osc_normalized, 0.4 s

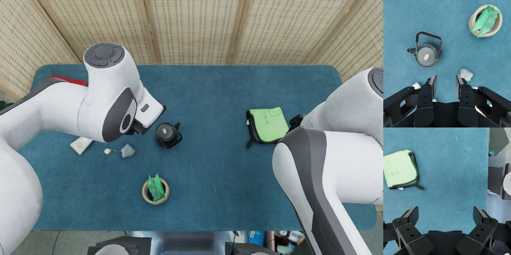R 334 -253 323, 1 0 -100, -100 2 -1, 85. L 429 158 240, 1 0 -100, -83 56 0, 30. Camera 167 -6 888, 37 1 -93, 5 -100 0

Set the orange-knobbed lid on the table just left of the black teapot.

[0.000, 0.000, 0.000, 0.000, 0.000, 0.000, -1.00, 0.139, -0.127, -0.192, 0.000, -0.002, -0.287, 0.29]
